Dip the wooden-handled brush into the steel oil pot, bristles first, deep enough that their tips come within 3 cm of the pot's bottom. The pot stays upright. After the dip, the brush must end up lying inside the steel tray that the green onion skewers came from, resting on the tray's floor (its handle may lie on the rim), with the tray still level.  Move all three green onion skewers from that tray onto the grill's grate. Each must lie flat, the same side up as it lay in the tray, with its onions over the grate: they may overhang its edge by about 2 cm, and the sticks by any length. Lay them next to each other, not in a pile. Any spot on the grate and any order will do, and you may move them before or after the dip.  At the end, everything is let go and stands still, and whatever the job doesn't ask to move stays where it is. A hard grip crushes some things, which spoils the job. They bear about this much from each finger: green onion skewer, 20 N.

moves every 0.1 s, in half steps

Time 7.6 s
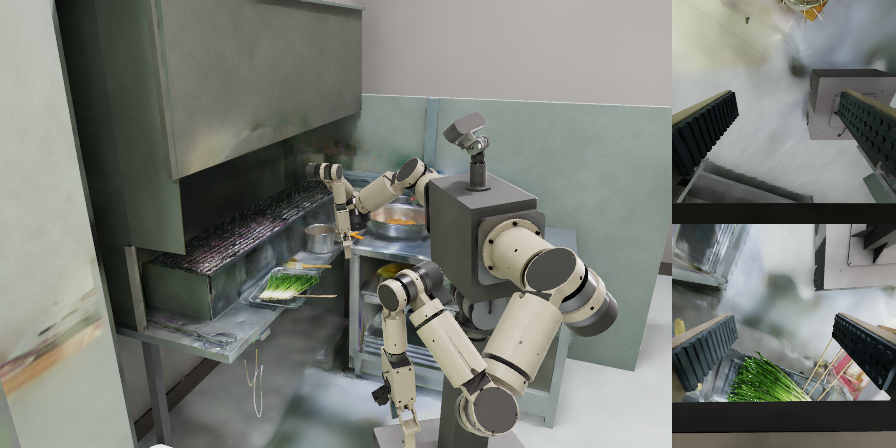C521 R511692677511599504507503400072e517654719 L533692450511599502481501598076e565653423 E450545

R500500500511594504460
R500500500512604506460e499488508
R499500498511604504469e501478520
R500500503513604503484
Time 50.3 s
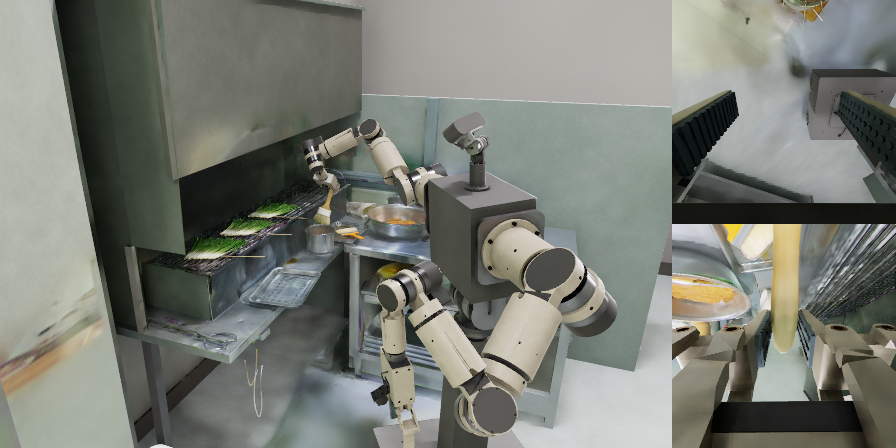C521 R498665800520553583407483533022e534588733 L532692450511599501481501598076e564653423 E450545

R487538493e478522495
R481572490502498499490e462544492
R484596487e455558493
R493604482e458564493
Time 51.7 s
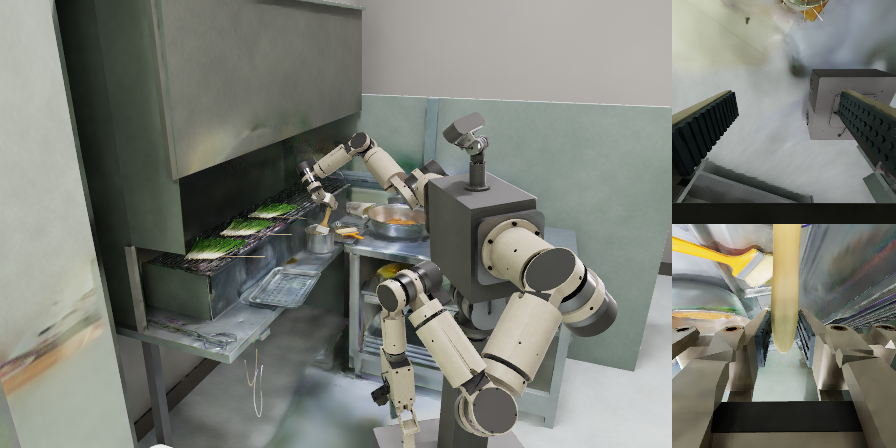C521 R496682798519552583407483532022e528598733 L532692450511599502481501598076e565653423 E450545

R511396517
R524400504491504505490
R535408489485506507490
R542430476480506511490
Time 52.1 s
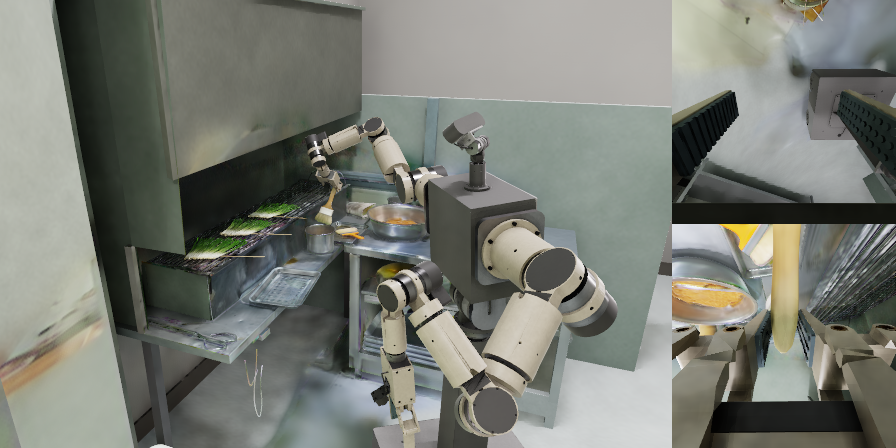C521 R502662797520559578408483536022e541585736 L532692450511599502481501598076e565653423 E450545

R549448465476506512490
R528474480487504506490
R506492498
hold
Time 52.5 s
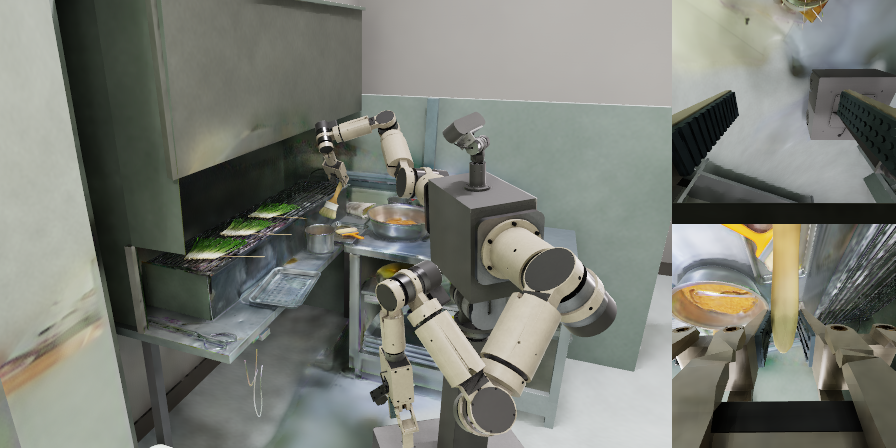C521 R508657794520566573410483540022e550580738 L532692450511599501482501598076e564653423 E450545

hold
hold
R498514494495502504490e502506506
R495550478488504510490e505520519
R486594452475508517490e507542533
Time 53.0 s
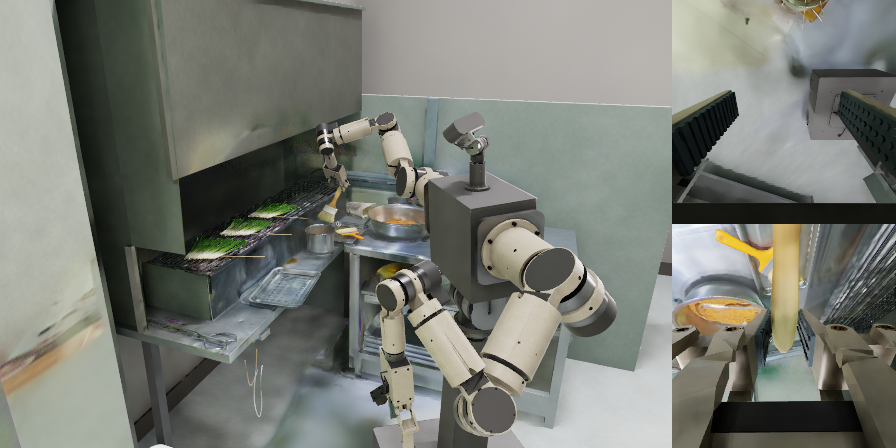C521 R507665790518572567412481544022e551584741 L532692450511599501482501598076e564653423 E450545

R474628418463512525490e504564543
R457644378453514528490e500580544
R438644339447512527490e488592539
R423628305445512527490e473596527
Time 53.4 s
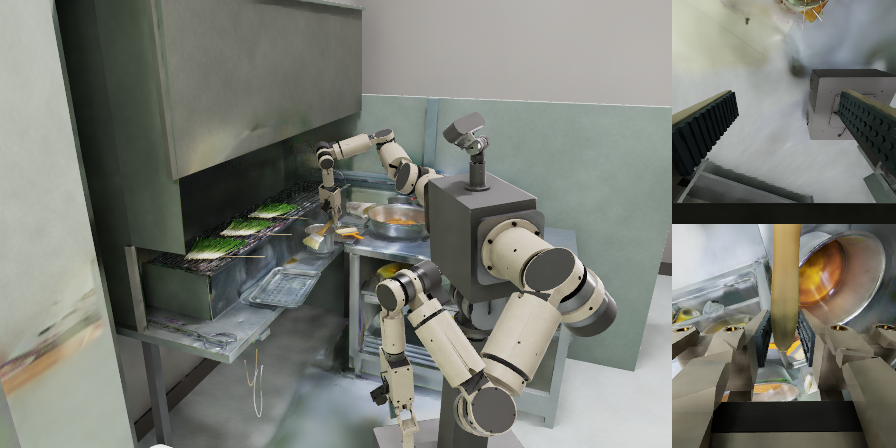C521 R496694761506593536421482559022e549600748 L532692450511599501482501598076e564653423 E450545

R417598278445508524490e462594513
R423564269448504522490e452582498
R429532277453502518490e447568486
R447510306462500510490e447552479
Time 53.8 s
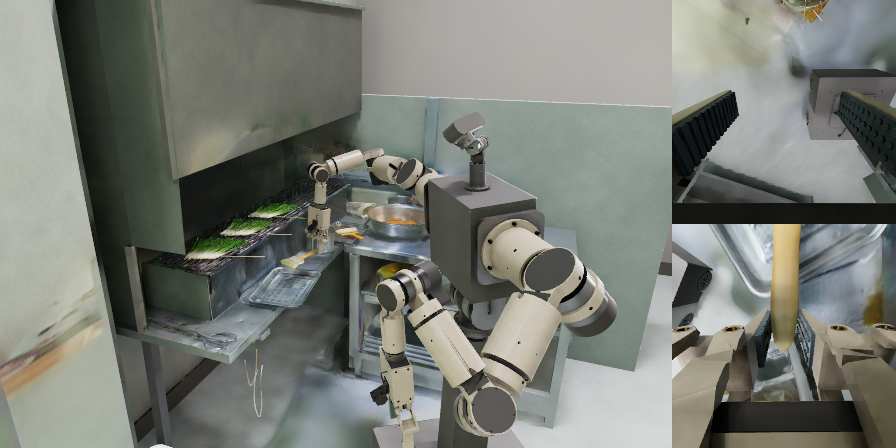C521 R481707714493600500426495567022e540617748 L532692450511599501482501598076e564653423 E450545

R464494348472498507490e455534477
R481492410484498505490e476518486
R494498467494498502490e491508495
R499500496
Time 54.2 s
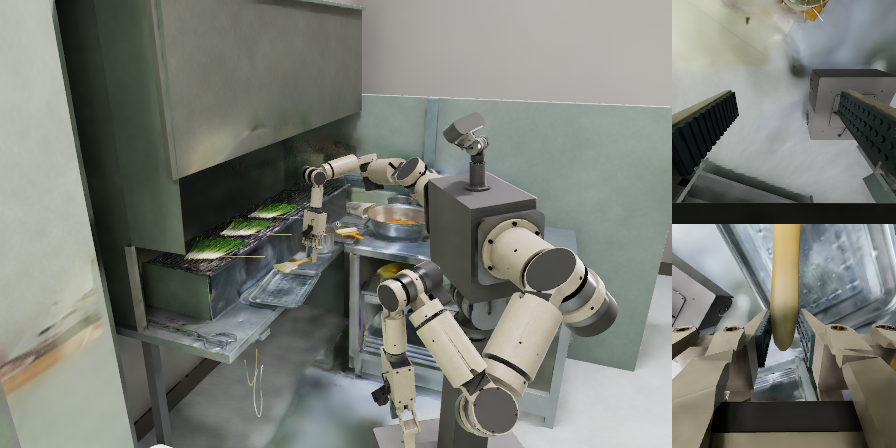C521 R477706697490599490425499566022e534621745 L533692450511599502481501598076e565653423 E450545

hold
hold
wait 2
R493510498e491510495
R475534492502502496490e468534480
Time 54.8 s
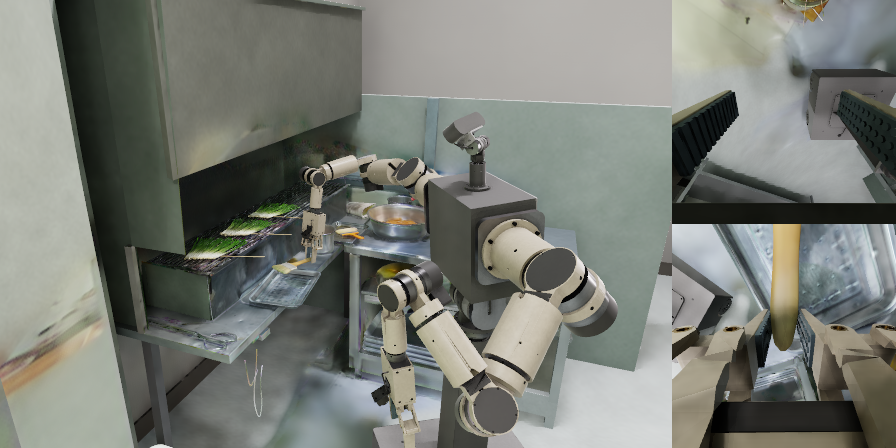C521 R476708697490599490425499566022e532623744 L532692450511599502481501598076e565653423 E450545

R459562481507504492490e442556457
R455578467510502490490e430566436
R462578459510500490490e431564428
R472562459509498492490e444552432
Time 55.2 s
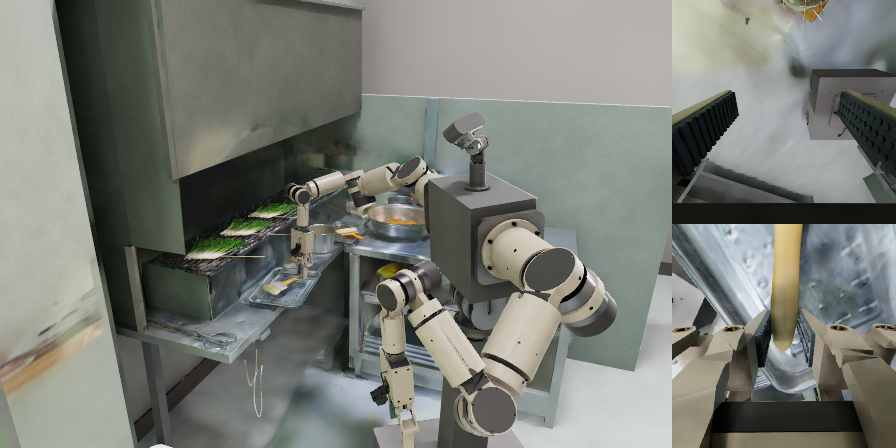C521 R467723692497600498426499568022e520635733 L532692450511599501481501598076e564653423 E450545

R486538470508498494490e465530451
R496514485e485512479
R499502496
hold
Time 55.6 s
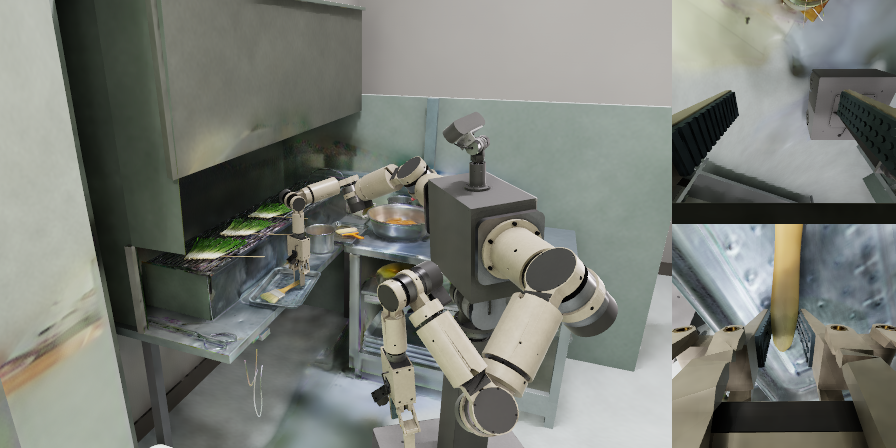C521 R466726688499600500426499567022e516638727 L533692450511599502481501598076e565653423 E450545

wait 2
R500500500500500500516
R500500500500500500516
R500500500500500500514
hold
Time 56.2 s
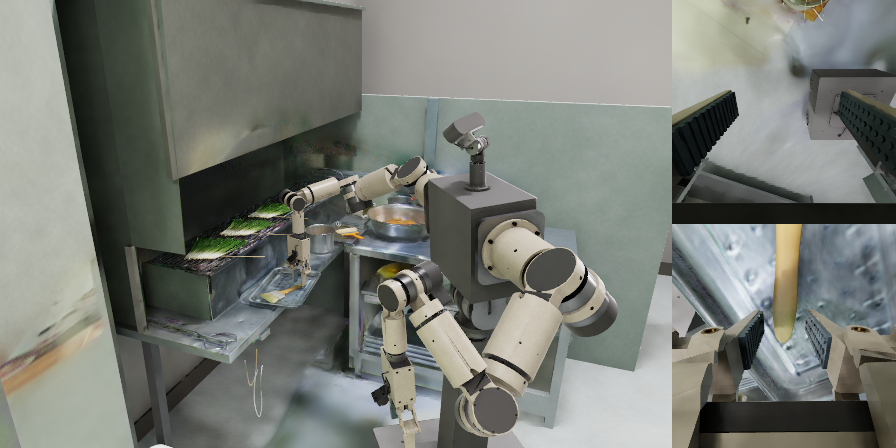C521 R466726688499600500426499567036e516638727 L533692450511599502481501598076e565653423 E450545

hold
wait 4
R508468501
R516436500
R544424500
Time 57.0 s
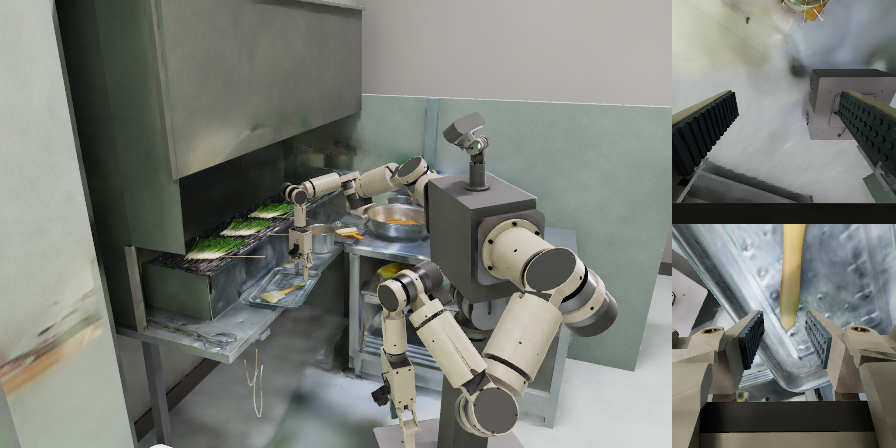C521 R469717688499600500426500567036e517635730 L533692450511599502481501598076e565653423 E450545

R573424498
R572436501e534480539
R561446500e528486529
R533472499
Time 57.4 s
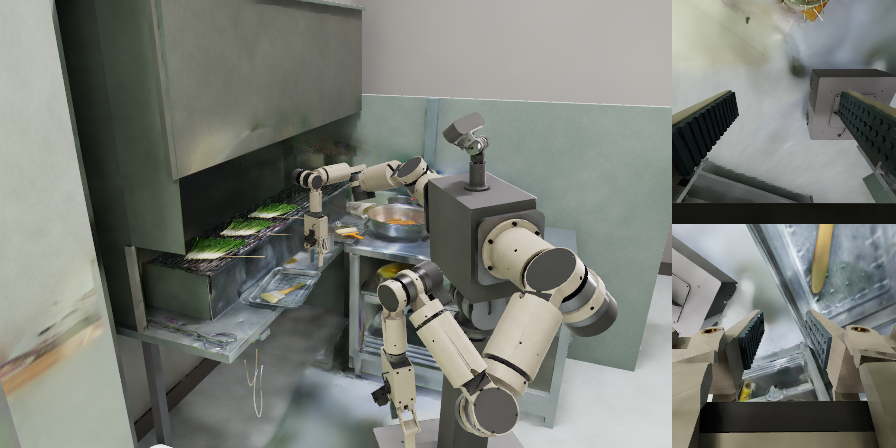C521 R483705688499600500426500567036e523629736 L533692450511599502481501598076e565653423 E450545

R507494502
hold
hold
hold
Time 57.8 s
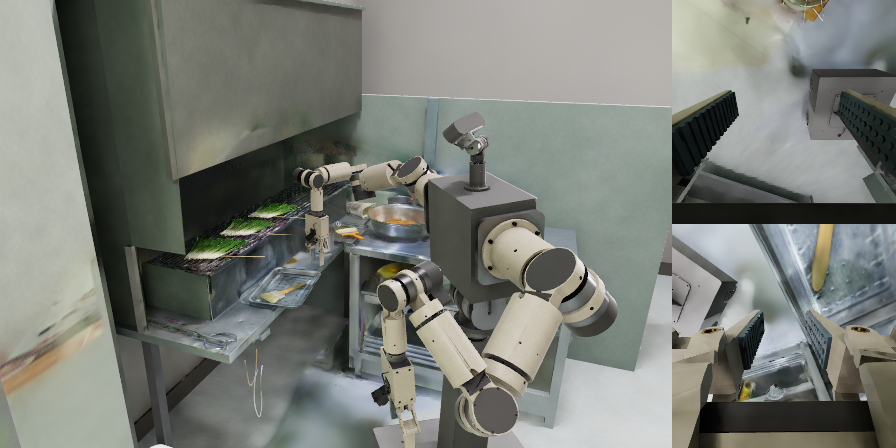C521 R483704688499600500426499567036e524629737 L533692450511599502481501598076e565653423 E450545

hold
hold
hold
hold
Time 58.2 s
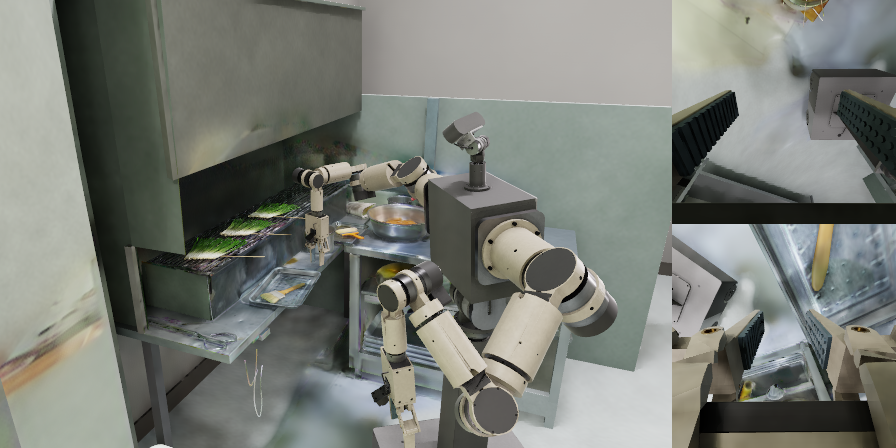C521 R483704688499600500426499567036e524629737 L533692450511599502481501598076e565653423 E450545

hold
hold
hold
hold
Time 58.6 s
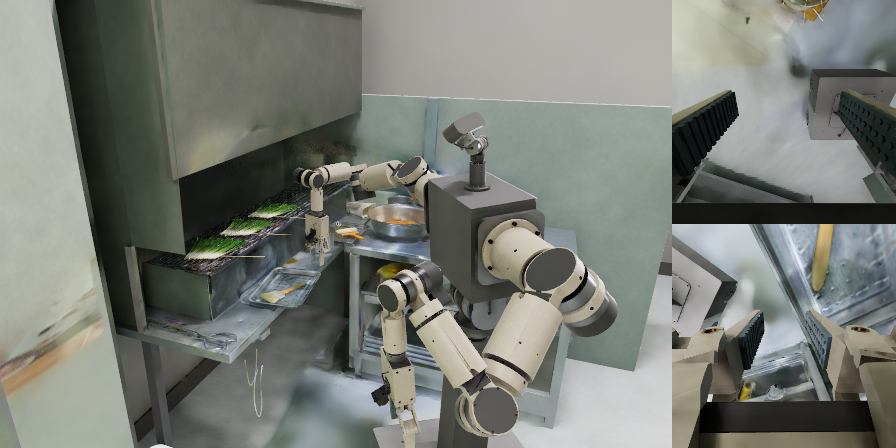C521 R483704688499600500426499567036e524629737 L533692450511599502481501598076e565653423 E450545

done
